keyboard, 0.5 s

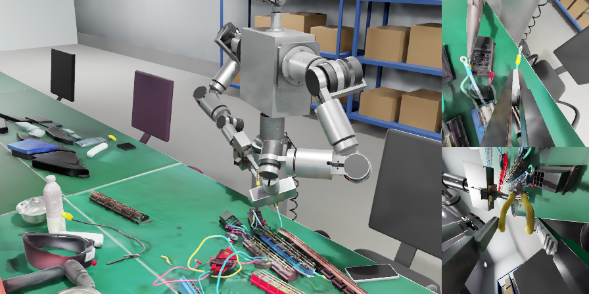R 133 723 1714, 43 43 -79, 3 87 49, 46. L 192 781 1554, 17 71 68, 95 -30 7, 0. Camera 899, 0 34 94, 100 0 0

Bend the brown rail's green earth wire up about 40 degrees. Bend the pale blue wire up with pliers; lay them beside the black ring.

R> f6 s1 x45 L> a1 f6 s24 k4 q5 j4
